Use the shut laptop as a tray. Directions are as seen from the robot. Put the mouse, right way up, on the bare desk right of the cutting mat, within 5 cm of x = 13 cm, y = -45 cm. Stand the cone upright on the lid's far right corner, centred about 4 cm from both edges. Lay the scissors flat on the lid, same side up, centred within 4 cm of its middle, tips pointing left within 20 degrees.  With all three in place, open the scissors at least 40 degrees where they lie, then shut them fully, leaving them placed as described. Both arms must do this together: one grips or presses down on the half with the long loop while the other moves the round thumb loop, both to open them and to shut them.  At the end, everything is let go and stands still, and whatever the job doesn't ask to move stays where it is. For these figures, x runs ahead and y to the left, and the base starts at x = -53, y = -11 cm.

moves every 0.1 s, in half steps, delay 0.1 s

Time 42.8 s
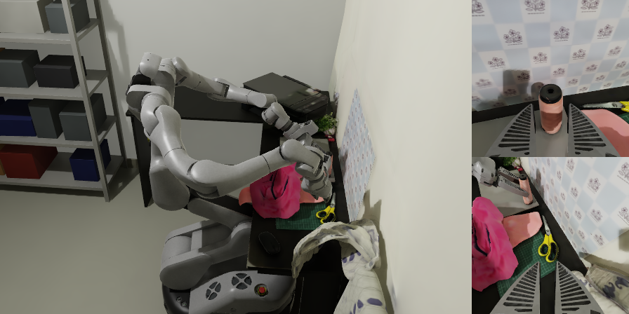C534 R584764576528584547587499450027e483709524 L607784662574564478473499404064e482715736 E500527

hold
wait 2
R500506506 L494494502
R500514512 L488488504
R499530526 L474476509
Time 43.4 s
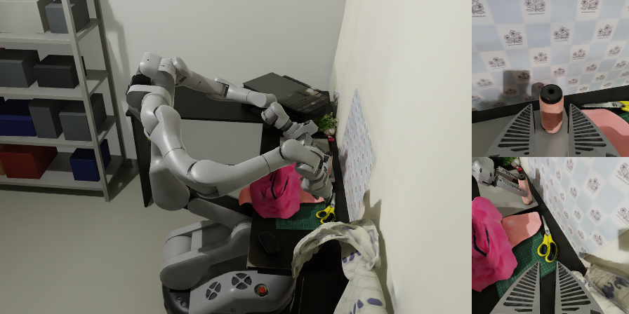C534 R584765576528584547587499450027e483710524 L606783663574564478473499404065e481715737 E500527

R497544538 L462470513
R496552548e506514512 L457466527
R498556550e506516514 L457462538
R501536534 L469474535
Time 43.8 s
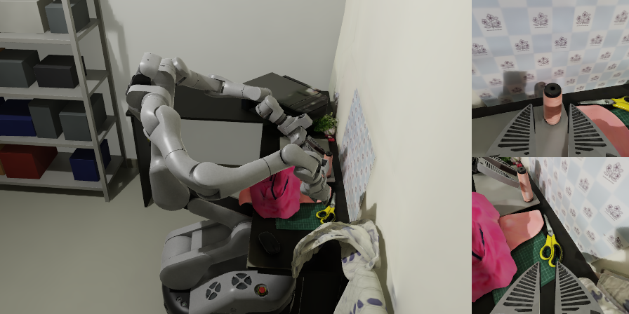C534 R585774583528584547586499450027e483713526 L599776666574563478473498404065e476713742 E500527

R499536536 L473484541502504502500
R497550542 L470482553502508502500
R495546540500500504500 L476482553502506500500
R495544530 L474494557502512502495
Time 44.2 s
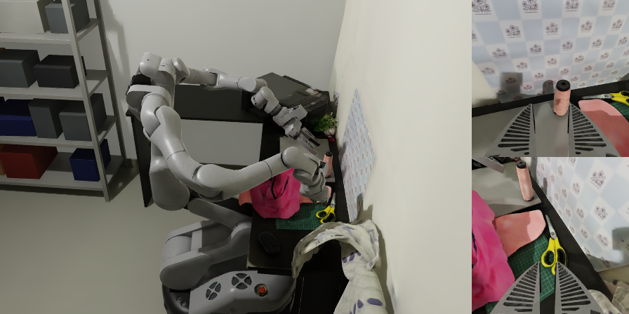C534 R585781590529584547587498450027e484717529 L594771675573564476469499405065e469706750 E500527

R497548524 L472498563502520504495
R495544518 L480496563504514502492
R496538514 L480502563504518502492e461466521
R500538508 L474506565504526502492e459464519
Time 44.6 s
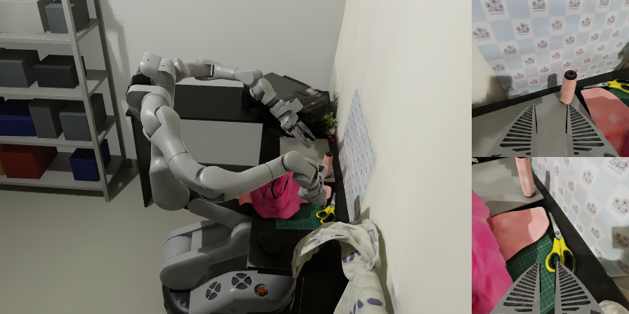C534 R585789594528584547586500449027e484720533 L589769685569565467457499410055e461698756 E500527

R498532506 L474516557504520504492
R498522504 L478508557504520504492
R498516500 L476504563502526504492
R498514500 L486498556502520502492
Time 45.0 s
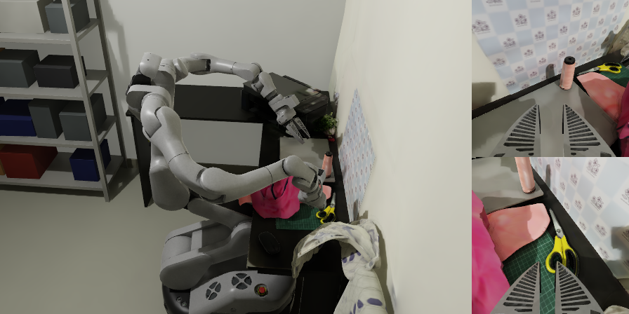C534 R585793595528584547586500449027e484722534 L583772696559568457441499419041e456692759 E500527

R498510500 L488496554502518500492
R498506500 L484496549502522500492e494504502
R498506500 L486496550502520500492e496512500
R498506500 L485510521500512502492
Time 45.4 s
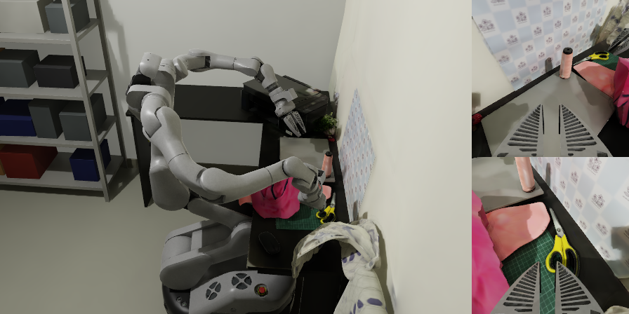C534 R585794595528584547586500449027e484723534 L580772708552569449429501429028e454689760 E500527

L491506518500508502492
L491498522500510502492
L495494522500510500492
L499492516500508498494
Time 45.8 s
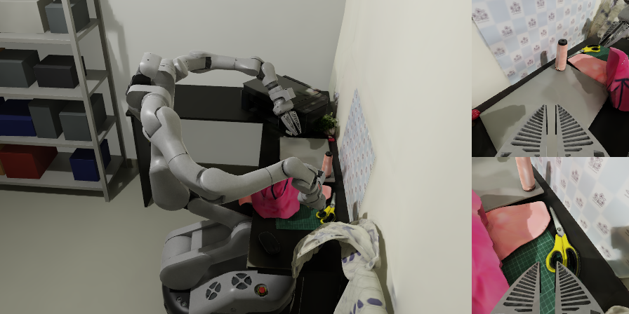C534 R585795595528584547586500450027e483723534 L577774712546570446424499435014e455690759 E500527

L500496512500506498495e502518498
L502496508500504500500e502520498
L492510504498506504495
L494504508498506502500
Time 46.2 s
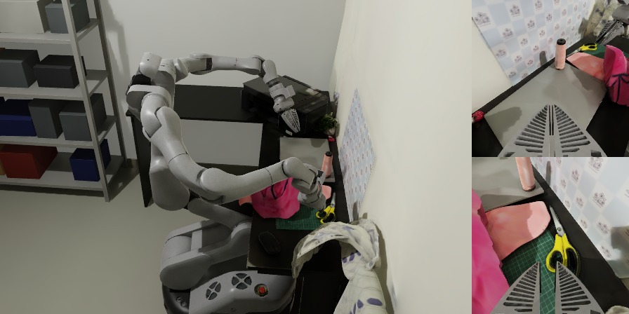C534 R585795595528584547586500450027e483723534 L576773715543571444421500439002e455692759 E500527

L500494510500504498500
L502494504
L502496500
L502496500500502500506
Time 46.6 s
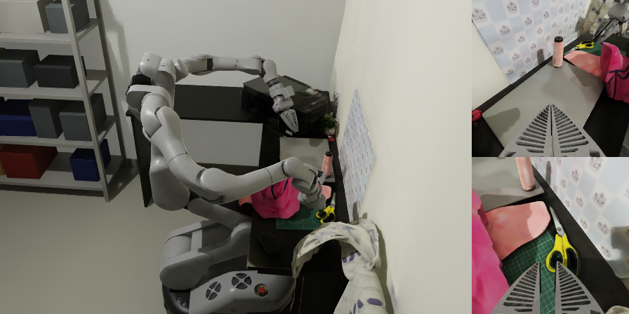C534 R585795595528584547586500450027e483723534 L575774716542571443420500441000e456693759 E500527

L502496500
L506494498
L504496498
L502498498
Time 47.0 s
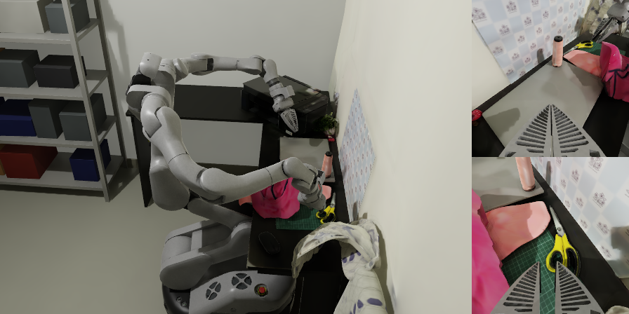C534 R585795595528584547586500450027e483723534 L575773717541571443419499441000e457693759 E500527

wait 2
R502504504
R506506506
R506508508500498500500
R508508508
R508502508
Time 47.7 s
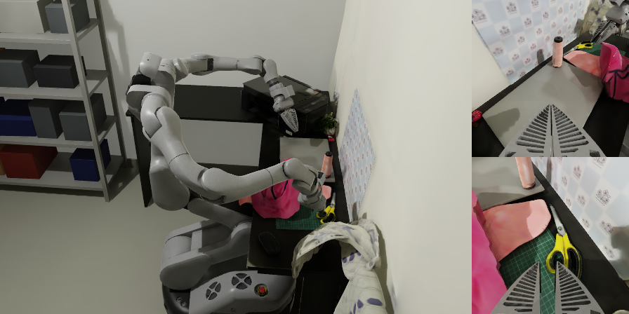C534 R585797596527584547587500450027e484724535 L575773717541571443419500441000e457693759 E500527

R506502508
R506504508500498498500
R506504506
R506508502
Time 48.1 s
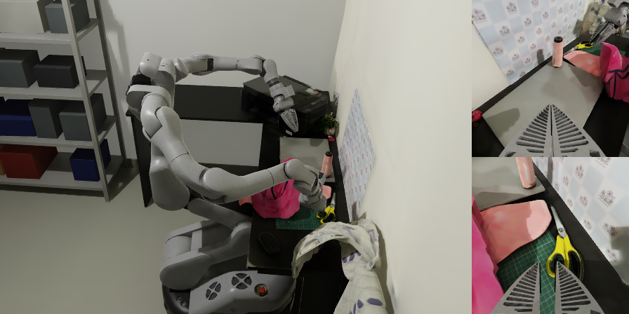C534 R586798597527584547587499451027e485724537 L575773717541571443419500441000e457693759 E500527

R504510500
R502506500
R500508500
R500510500
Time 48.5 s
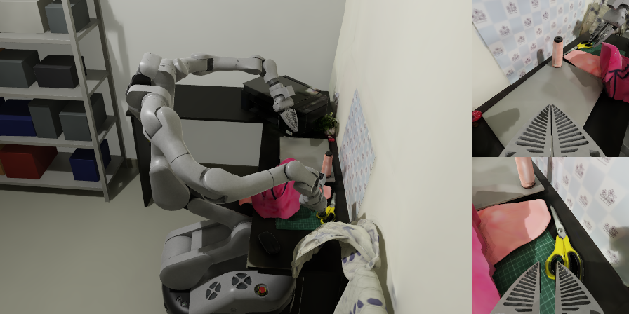C534 R587800598527584547587499451027e485725537 L575773717541571443419500441000e457693759 E500527

R500510500
R500508500
R500508500
R500508500
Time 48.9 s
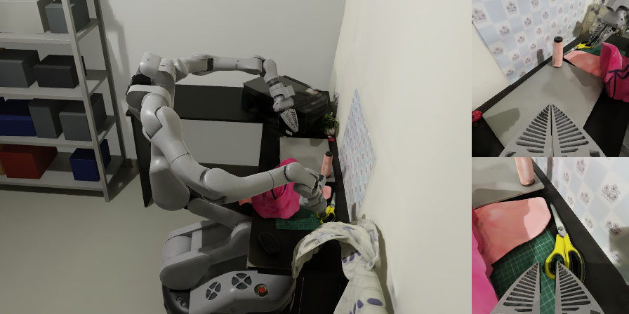C534 R587802598527584547587499451027e485725538 L575773717541571443419500441000e457693759 E500527

R500510500
R498510498
R500500500
hold
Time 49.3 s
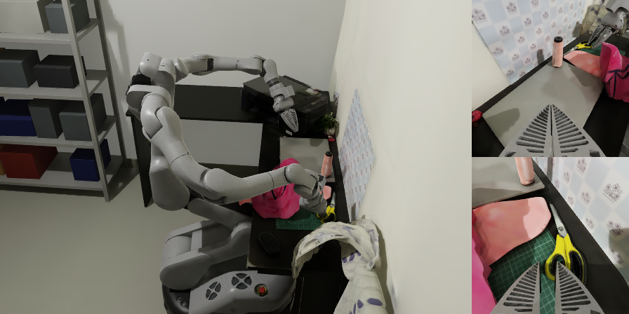C534 R587802598528584547587499451027e485726538 L575773717541571443419500441000e457693759 E500527

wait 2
R498498498
hold
R500500496
R504500494
R504500496500500500472
R502500496500500500472
R500500498500500500484
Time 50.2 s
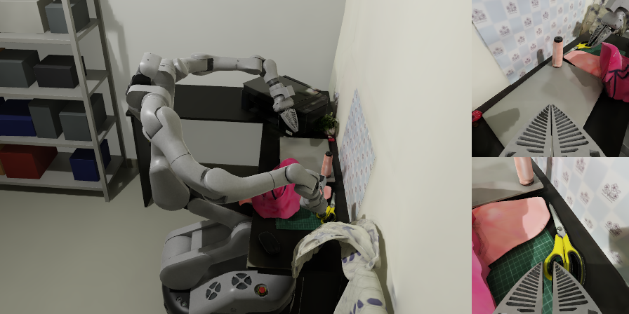C534 R588802598528584547587499451016e485726538 L575773717541571443419500441000e457693759 E500527

R500498498500500500484
R500498498500500500484
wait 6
R498494500
R498488500
R496470502
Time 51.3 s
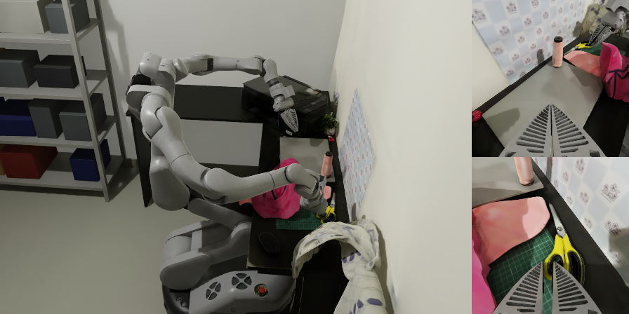C534 R588802597528584547587498452016e485725538 L575773717541571443419500441000e457693759 E500527

R496452504
R496426510
R494410514
R491394520
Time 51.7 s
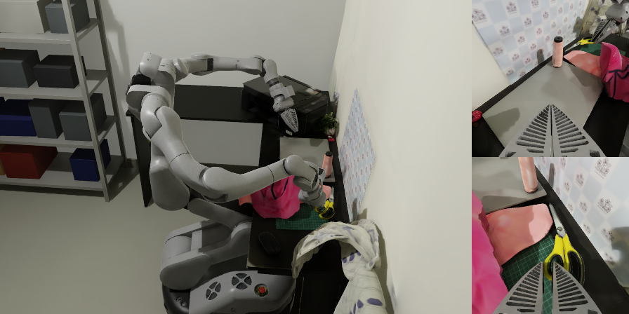C534 R585792598527584547588499452016e485722536 L575773717541571443419500441000e457693759 E500527

R489386524
R489390532
R489396540500496498490
R490424556502490498490
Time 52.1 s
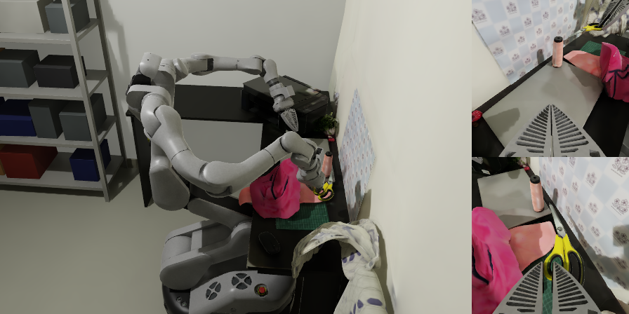C534 R583772603527584547588499452016e489716534 L575773717541571443419500441000e457693759 E500527

R494448568502488498490
R494466560500490500490
R496474562500488500490
R498484570500486498490
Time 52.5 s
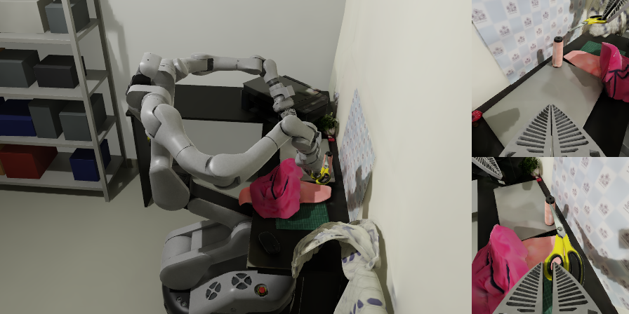C534 R580763615523584549591499459016e495711538 L575773717541571443419500441000e457693759 E500527

R497486576500484498490
R498488554502488498490
R500486554502490498490
R498490564500488498490e525480531
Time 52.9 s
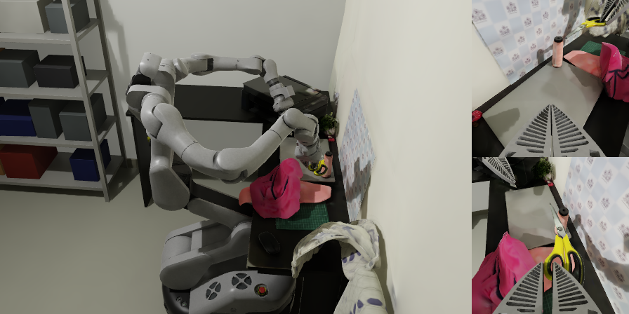C534 R579762627519584551594499467016e499710544 L575773717541571443419500441000e457693759 E500527

R495488578502484498490e529476537
R504480552502490498490
R500490554502492498490
R496500570502490500490
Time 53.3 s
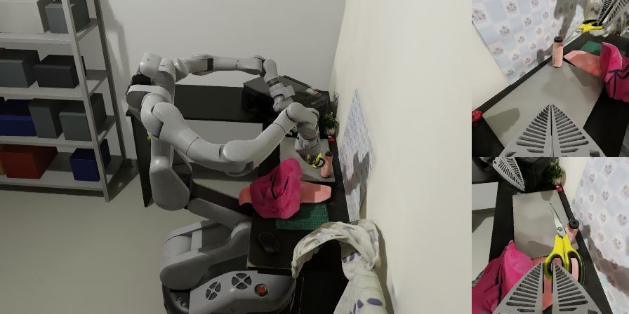C534 R578761638515584552597499474016e503707550 L575773717541571443419500441000e457693759 E500527

R495504580500488500490
R500496552500492498490
R498502552
R498514562
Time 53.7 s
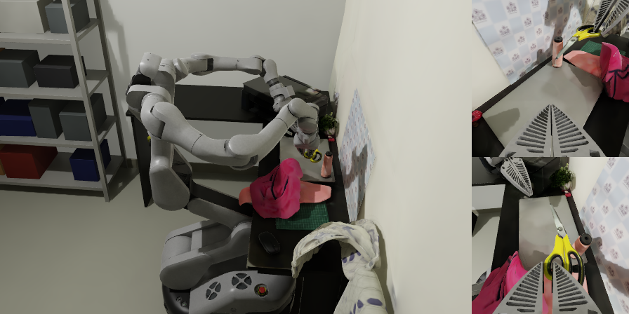C534 R577762650512584553598499480016e506707559 L575773717541571443419500441000e457693759 E500527

R493522574
R494518548
R494518546
R498526556
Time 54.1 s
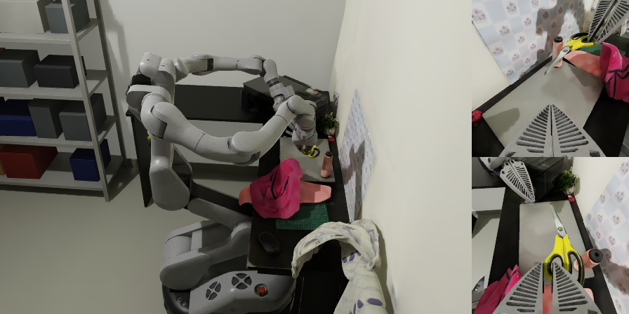C534 R577765661512584554598498481016e507709567 L575773717541571443419500441000e457693759 E500527

R494532570
R494520548
R494524546
R500538552
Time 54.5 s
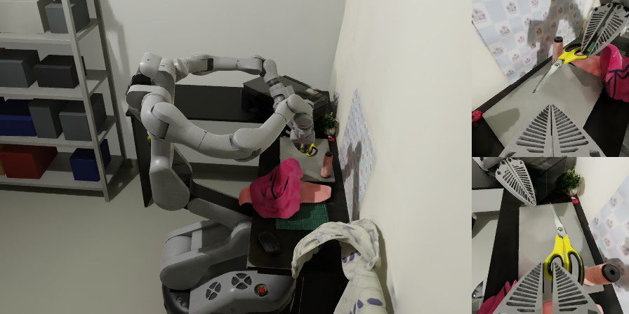C534 R576770671512584553598499480016e507710576 L575773717541571443419500441000e457693759 E500527

R496544562
R496552554
R496558546
R497556538
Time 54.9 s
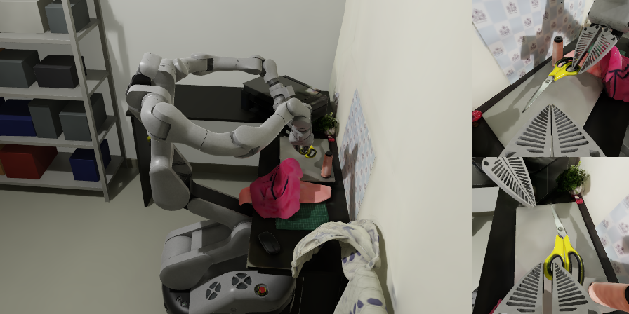C534 R577780681512584553598499480016e505713585 L575773717541571443419500441000e457693759 E500527

R497548526
R497542518
R500536512
R500528510
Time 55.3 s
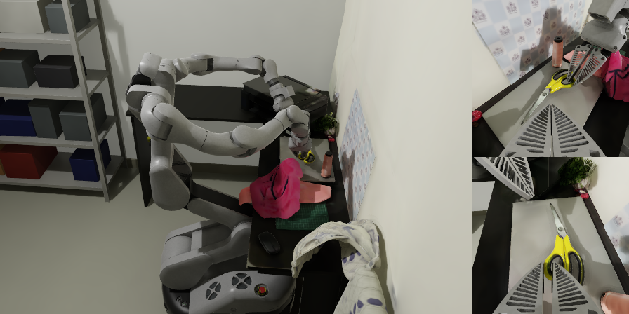C534 R576790685512584553598499480016e503716590 L575773717541571443419500441000e457693759 E500527

R500520508
R500516506
R500514504
R500514504
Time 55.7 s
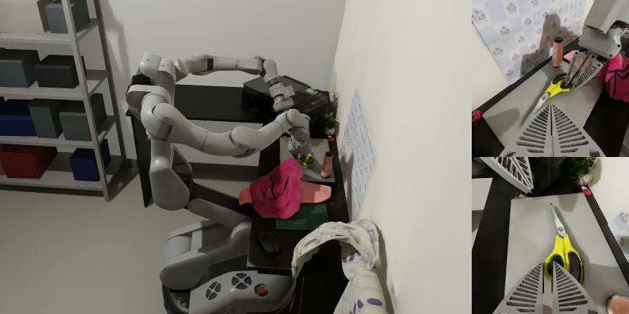C534 R576794686512584553598499480016e502717592 L575773717541571443419500441000e457693759 E500527

R500514504
R500514504
R500510504
R500508504
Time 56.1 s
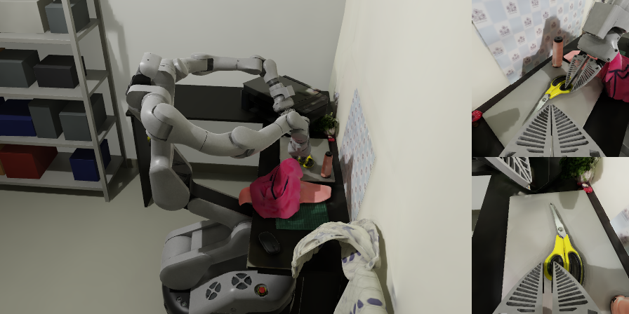C534 R576796686512584553598499480016e501718593 L575773717541571443419500441000e457693759 E500527

R500504504
hold
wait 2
L506504488
L513510476500502500500
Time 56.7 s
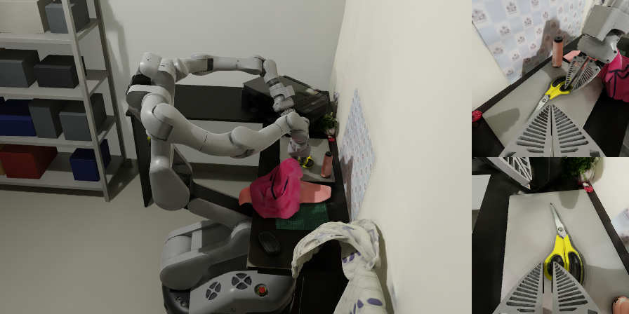C534 R576797686512584553598499480015e501719593 L576774716541571443419500441000e457693758 E500527

L521518459502506500500
L530522445502508502500
L530516445500508502500
L532512445500508500500
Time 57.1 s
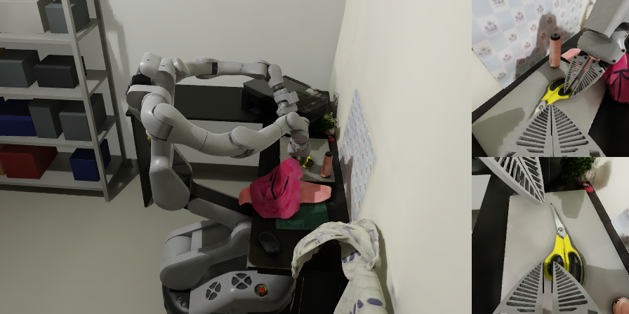C534 R576797686512584553598499480015e501719593 L580779708538572442417500445000e463697755 E500527

L532518441502508500500
L534518435502510500500
L534520437500508500500
L532520441500506500500
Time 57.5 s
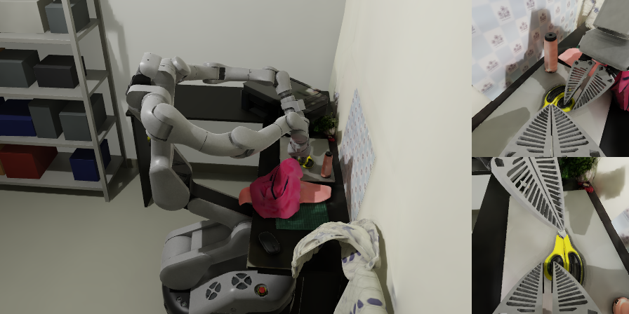C534 R576797686512584553598499480015e501719593 L585784697534574441414500450000e473701750 E500527

L526520451500506500500
L519508469
L513510476
L511516480500502500500e521494485
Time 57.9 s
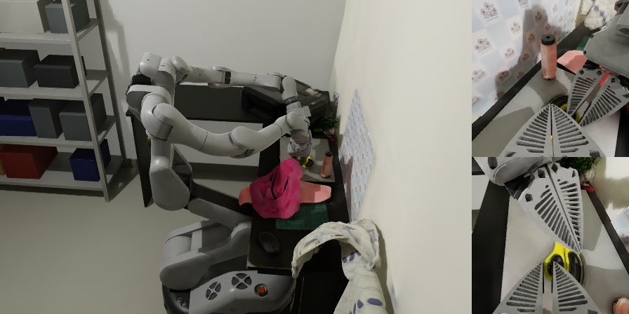C534 R576797686512584553598499480015e501719593 L590788689532574440412500452000e479703745 E500527

L509518482e521492485
L516502489
L510504488
L506506488
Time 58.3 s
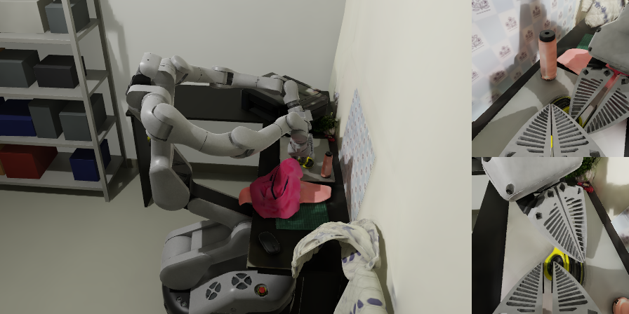C534 R576797686512584553598499480015e501719593 L591791686531574440412500453000e482703742 E500527

L504508490
L504510492
L504510492
L504508494
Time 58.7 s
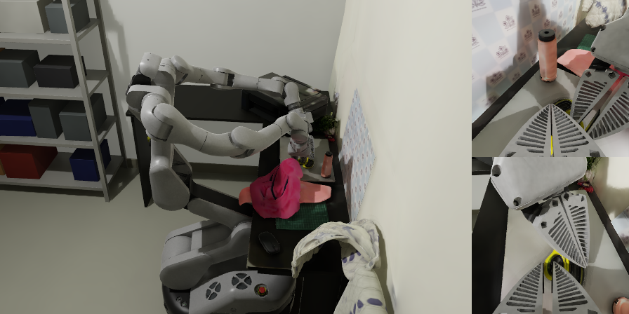C534 R576797686512584553598499480015e501719593 L592793684531574440412500453000e483704741 E500527

L502504498
hold
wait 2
L502504500
L502510500
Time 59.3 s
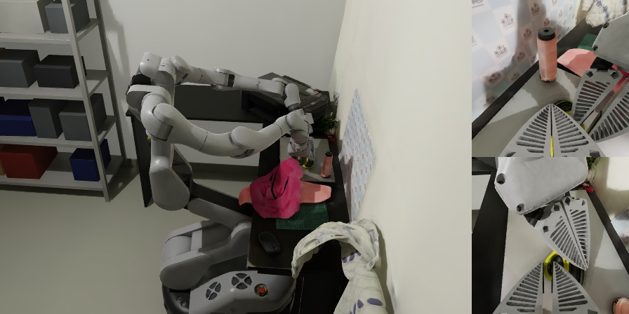C534 R576797686512584553598499480015e501719593 L593794684531574440412500453000e484704740 E500527

L500510500
L500510500
L500510500
L498510500
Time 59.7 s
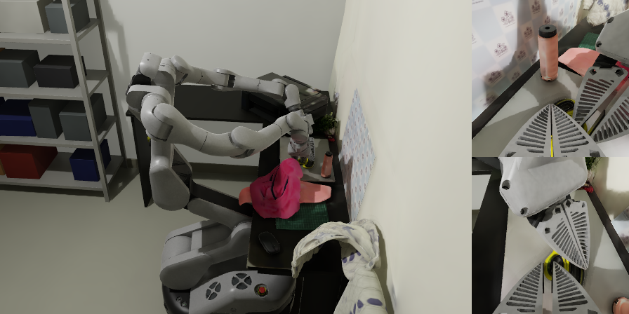C534 R576797686512584553598499480015e501719593 L593795684532574440412500453000e484704740 E500527

L498510500
L500500500
hold
hold
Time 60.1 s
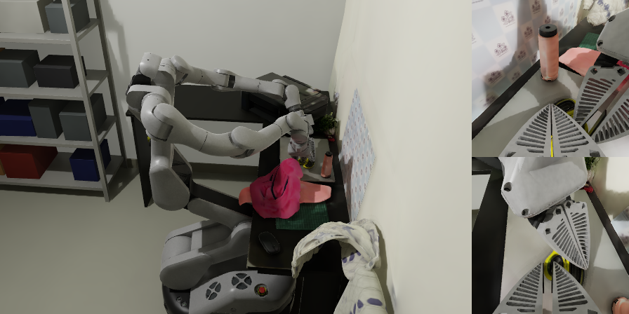C534 R577797686512584553598499480015e501719593 L594795684532573440412500453000e485705739 E500527

hold
L498504500
L498506500
L500506500
L500504500
L498504500
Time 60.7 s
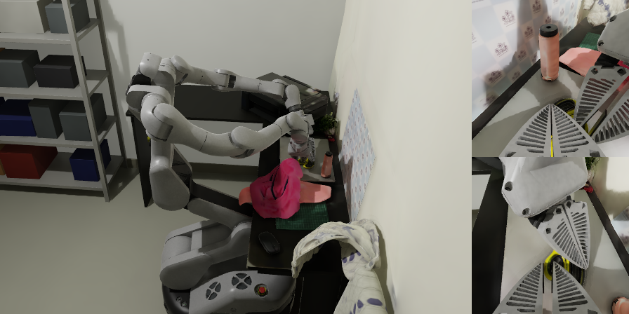C534 R577797686512584553598499480015e501719593 L594795684532573440412500453000e485704739 E500527

L498504500
L498504500
L498504500
L498504500
L498504500
L498504500
R496500502500502500490 L498506500
R492498504500510500490 L498506502
R488498506500514500490 L498504500
R486500507500516502490 L498504500
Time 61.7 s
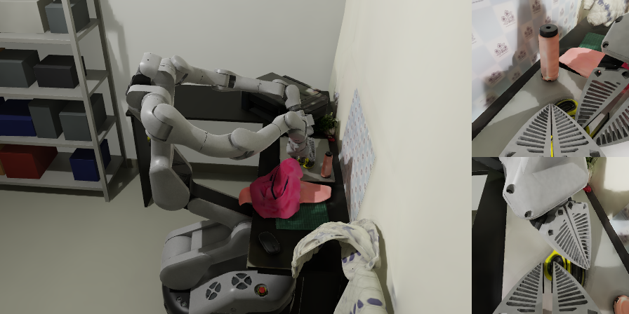C534 R576797687515584552597498476015e500720593 L594795684532573440412500453000e485704739 E500527

R486500507502518502490 L498506500
R486502507500518500490 L498504502
R484502507500518500490 L498504502
R484502509500518502490 L498506502
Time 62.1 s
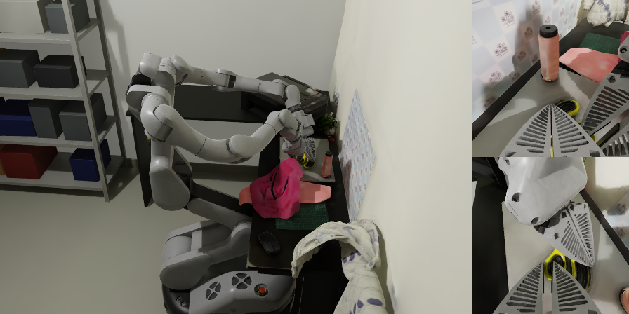C534 R574797689521583551593498464015e497725593 L594795683532573440412500453000e485705739 E500527

R486504509500518502490 L498506502
R484504509500518502490 L498504502
R482504509500518502490 L498504502
R484506511500518502490 L498506502
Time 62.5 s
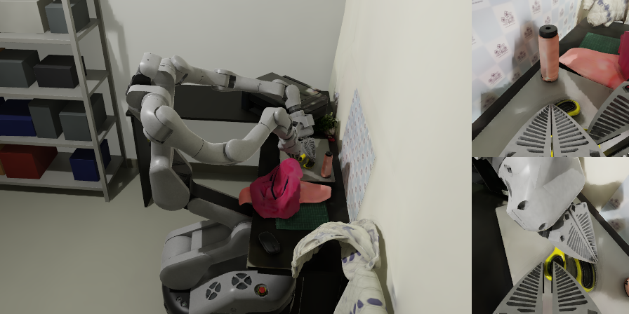C534 R572796691528583548588498452015e492729598 L594795683532573440412500453000e485705739 E500527

R484506511500516502490 L498506504
R484506511498516502490e477508529 L498504504
R484504511498518502490e477506531 L498504504
R486502511500518502490 L498504504
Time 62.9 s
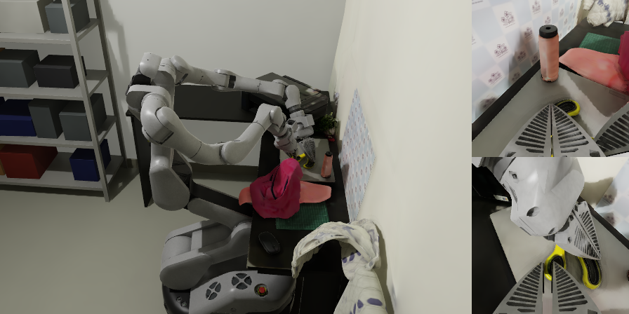C534 R570796693534583544581498441015e487731604 L594795683532573440412500453000e485704739 E500527

R486504511500516502490 L498504502
R486506511500516502490 L498504502e502490504
R488504512500518502490 L498504502e502490504
R486504513500516502490 L498502506
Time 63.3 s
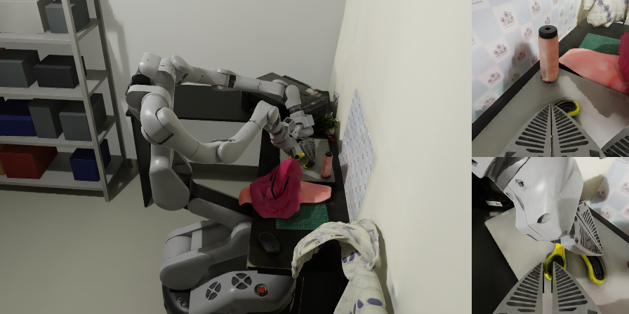C534 R569796696539583539573498431015e482732611 L594795683532573440412500453000e485704739 E500527

R486504513500516502490 L498504506
R488504510500510502490 L498504504
R490506510500510502490e494498508 L498504504
R494504510500514502490e496496510 L498504504
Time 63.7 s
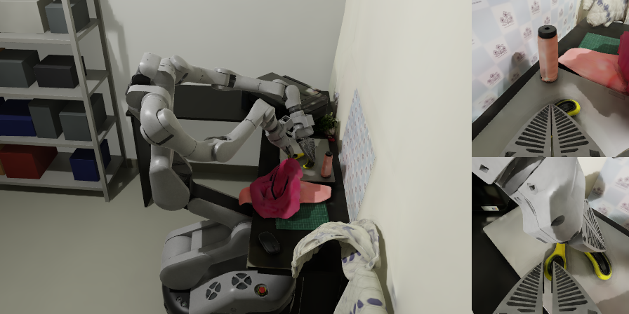C534 R567796698542583535565499424015e477731616 L594795683532573440411500454000e485703739 E500527

R498504504498510500490 L498504504
R498502504498506500490 L498504504
L498504504
L500504504
